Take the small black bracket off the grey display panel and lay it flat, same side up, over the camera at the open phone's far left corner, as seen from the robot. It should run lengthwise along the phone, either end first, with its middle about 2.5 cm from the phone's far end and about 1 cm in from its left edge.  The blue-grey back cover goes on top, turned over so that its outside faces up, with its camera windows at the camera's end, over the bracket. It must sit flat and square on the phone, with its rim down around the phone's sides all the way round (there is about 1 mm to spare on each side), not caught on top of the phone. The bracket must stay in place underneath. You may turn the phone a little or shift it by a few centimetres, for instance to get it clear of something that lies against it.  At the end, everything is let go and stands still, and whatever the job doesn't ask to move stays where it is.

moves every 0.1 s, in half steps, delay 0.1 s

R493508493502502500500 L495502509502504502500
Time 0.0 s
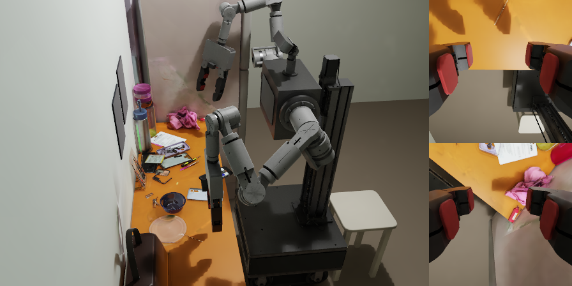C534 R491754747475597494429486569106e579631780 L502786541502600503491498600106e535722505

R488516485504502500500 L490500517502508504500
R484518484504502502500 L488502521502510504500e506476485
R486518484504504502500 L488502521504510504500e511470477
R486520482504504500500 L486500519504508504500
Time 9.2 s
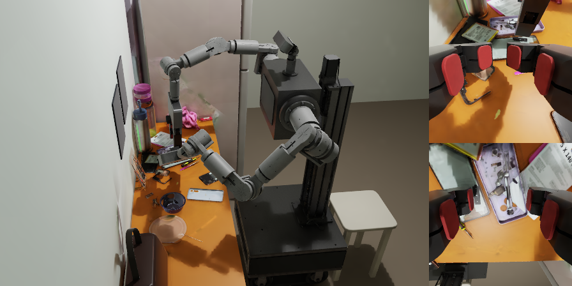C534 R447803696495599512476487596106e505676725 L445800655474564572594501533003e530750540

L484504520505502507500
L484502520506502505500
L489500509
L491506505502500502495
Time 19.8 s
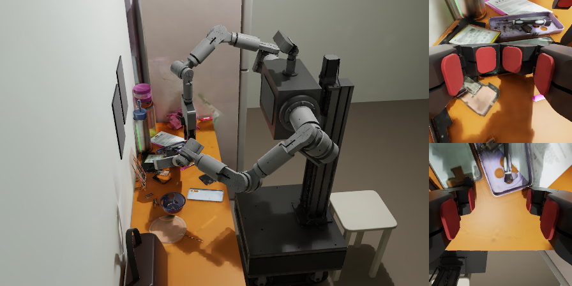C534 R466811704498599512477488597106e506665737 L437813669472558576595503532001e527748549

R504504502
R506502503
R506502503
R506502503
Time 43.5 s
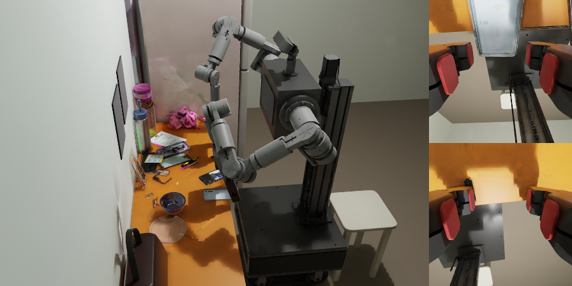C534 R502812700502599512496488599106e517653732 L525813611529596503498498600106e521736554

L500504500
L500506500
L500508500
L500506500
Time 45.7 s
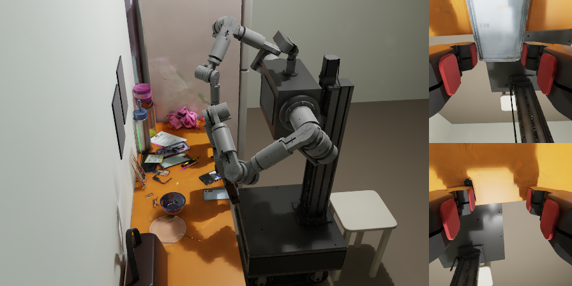C534 R502812700502599512496488599106e517653732 L525817611529596502498498600105e523741556

L500500500500500500492
L500500500500500500492
L500500500500500500492
L500500500500500500492
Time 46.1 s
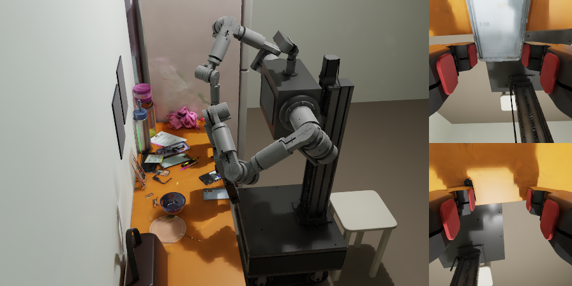C534 R502812700502599512496488599106e517653732 L525817611529596502498498600070e523741556

L500500500500500500492
L498500500500500500492
L500500500500500500492
L500500500500500500492
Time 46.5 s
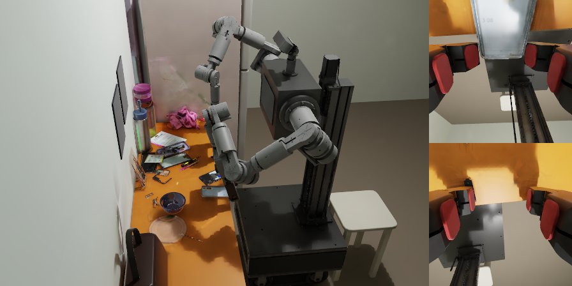C534 R502812700502599512496488599106e517653732 L525817612529596503498498600063e522741556

L500500500500500500492
L500500500500500500495
L500500500500500500495
L500500500500500500506
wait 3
R500492500 L500488500
R500484498500502500500 L500476498
R500482498 L500472498
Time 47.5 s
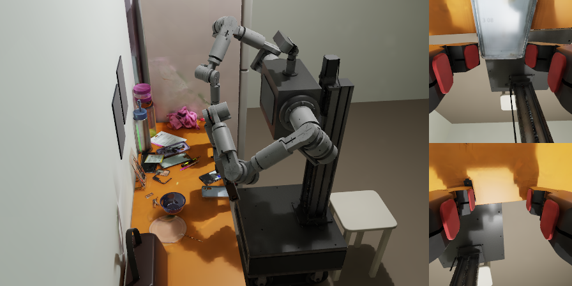C534 R503811700502599513496487599106e517652732 L526815611529596502498498600063e522740556

R500482496 L498470500502500500500
R500482496498500498500 L498470500
R500480496 L500470500502498500500
R500480498 L500470500e490474485
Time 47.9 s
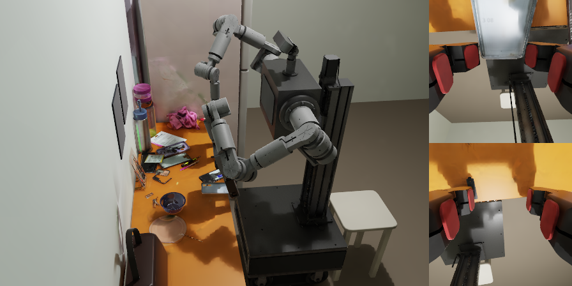C534 R503807699503599512497488599106e518650734 L525808611529596504497497600063e521736555

R500482498500502498500 L498472500502500500500e488470483
R499482490496504496500 L496474496506498501500
R500482482495504493500 L494476495510496501500
R500480478493504491500 L493478493512496499500
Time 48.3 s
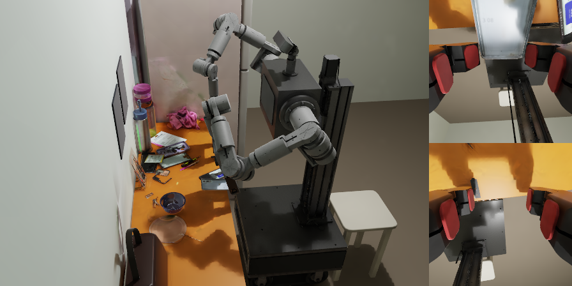C534 R502803697505599510498490599106e518650737 L525803611529595508496493600063e520733551

R502480478493506491500 L495480493512496499500
R500482478493506491500 L495480493512496501500
R502482478493504491500 L494478495510498501500e503490458
R502484482495504493500 L494482495508498501500e500486464
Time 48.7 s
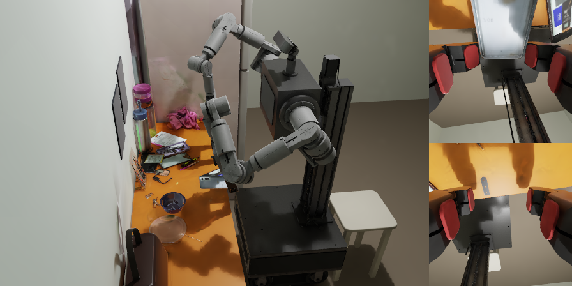C534 R502799693512599505501495600106e515652740 L524799609528594517494485599063e521734544

R502486482495504493500 L494484495510496501500
R500484480495504491500 L495486493512496499500
R500482478495506491500 L495486493512496499500
R502482478493506491500 L492486495510496499500
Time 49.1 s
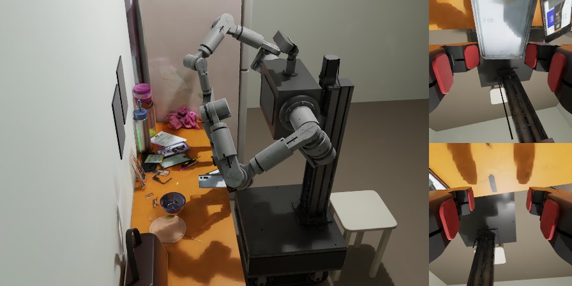C534 R502796689517599500505499600106e513653742 L522796608527593524491477597063e522733537

R500482478493506491500 L492486495512496501500
R500482478493506491500 L495486493512496501500
R502486482495504493500 L497490494508498499500
R500486482495504493500 L496488496508498499500e509498471
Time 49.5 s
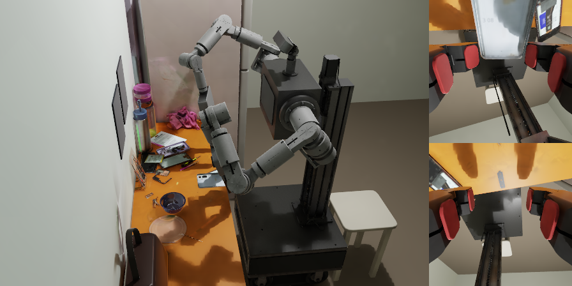C534 R502792685522597495508503600106e511656744 L521793607526591532489470595063e525735531

R500484480493504491500 L494486495510496501500e514500465
R500482478493504491500 L493486493512496501500
R502482478493504491500 L494486495512496499500
R503482476493506491500 L495486493512496499500
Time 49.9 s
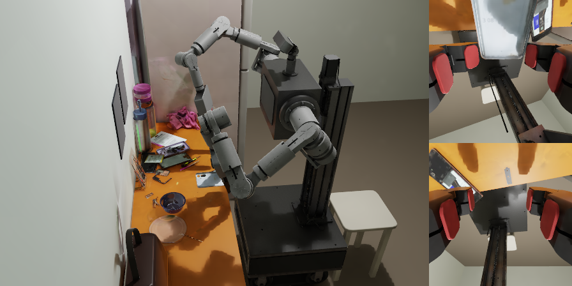C534 R502788680528595490512507599106e508658745 L520790606526588540486462592063e527736525

R502484478493506491500 L494486495512496501500
R502488482495504491500 L496490496508498501500
R500486482495504491500 L496490496508498499500
R500484480495504491500 L494486495510496499500
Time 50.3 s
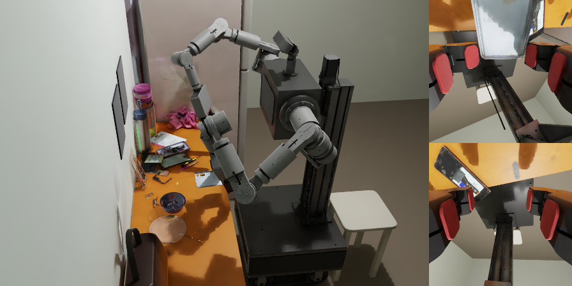C534 R502785676533593484516511598106e506661746 L519787605524585547485456588063e531738520

R500482478493504493500 L493486493512496501500
R500482478493504493500 L494486495512496501500
R500482478493506491500 L494486495512496499500
R501482476493506491500 L494486495512498499500
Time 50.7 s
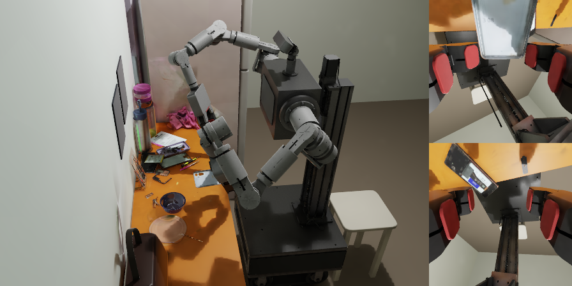C534 R502782672537590479520515597106e504664746 L517784604523581555482448584063e534740516

R502486480495504491500 L496488496510498501500
R500486480495504493500 L496490496508496501500e517502478
R500484478495504493500 L494490495508496499500
R498482478493504493500 L494488495510498499500
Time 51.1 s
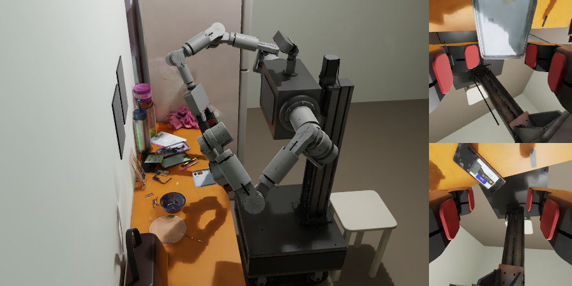C534 R502778668541587474524517595106e503667746 L516782603521577560481443580063e538741513

R498484478493504493500 L494486495510498501500
R501484476493504493500 L496488496510496501500
R499482476492504495500 L496488496510496499500
R499482476492504495500 L496488496510496499500
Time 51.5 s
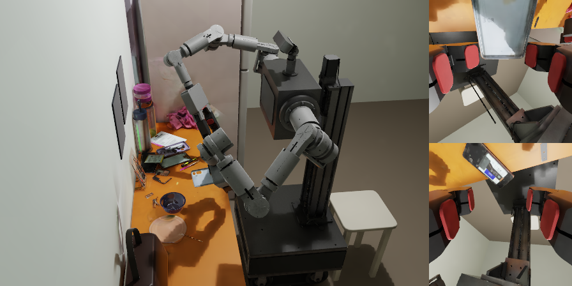C534 R502775663544584468528521594106e501669746 L515779602520572566479437575063e541743510

R500486482494502495500 L496490496508498501500
R500488482494502495500 L496490496508498501500
R498486478494504495500 L494488495510498501500
R497484475492504495500 L494488495510496499500
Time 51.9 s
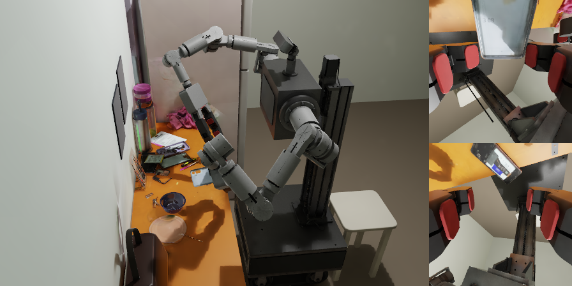C534 R501772659546581463530524592106e500671746 L514777601518568571478432570063e544744508

R497484475492504495500 L494488495510496499500
R497484475492504495500 L494488495510498501500
R497484475492504497500 L496488496510498501500
R497484475492502497500 L496488496510496499500
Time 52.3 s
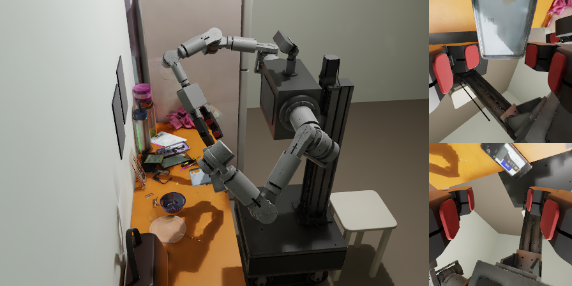C534 R500768654547577458534528590106e500673745 L513775600516563576477427565063e547746507

R497484477494502495500 L494490495508496499500
R496486479494504497500 L494490495508498501500
R498486478492504499500 L496488498510498501500
R495484477492502499500 L496488496510496499500
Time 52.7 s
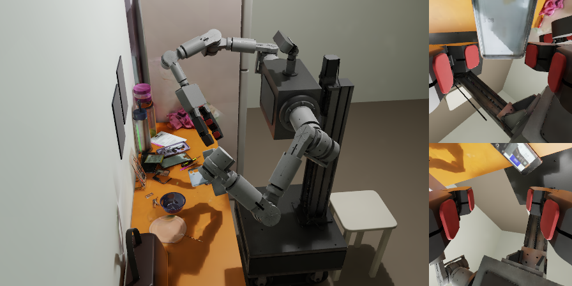C534 R500765649548574453536533587106e499674745 L512772599514557581475423558063e551748506

R493484475492502499500e499504492 L494488495510496499500
R495484473492502497500 L494488495510498501500
R495484475492504497500 L496488496510498501500
R495486475492504499500 L496488496508496499500
